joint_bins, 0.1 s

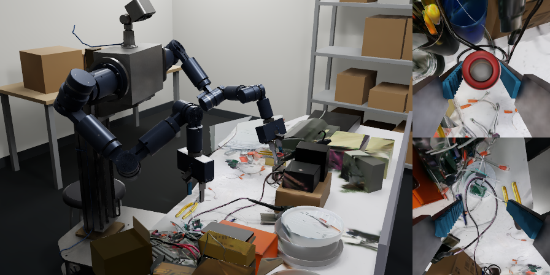R joints 144 -84 44 86 45 -118 -6, 411 -305 124, 1 1 -100, -86 51 0, 65. L joints -133 -99 132 -64 -14 81 -21, 617 199 110, 36 -14 -92, -36 -93 0, 44. Camera 950 -1678 884, -32 88 -34, 94 34 0

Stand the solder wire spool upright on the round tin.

128 128 128 128 128 128 128 177 129 127 129 131 129 124 128 9
